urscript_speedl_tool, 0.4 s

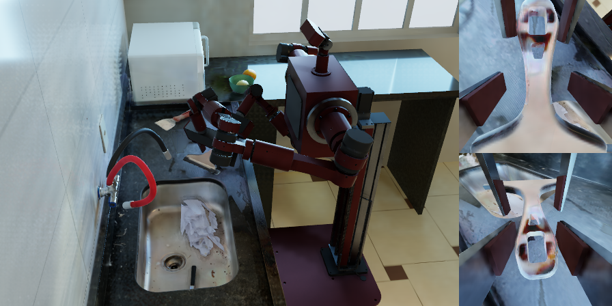R -41 1109 1680, -54 56 -63, -75 0 66, 45. L -75 1114 1631, 21 93 31, 81 1 -58, 75. Camera 1351, 0 56 83, 100 0 0

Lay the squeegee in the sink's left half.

speedl(in_tool([0.000, 0.000, 0.000, 0.00, 0.00, 0.00]), a=5) # right
rq_move(255) # right
speedl(in_tool([0.000, 0.001, 0.003, 0.01, 0.01, -0.03]), a=5) # left
rq_move(255) # left
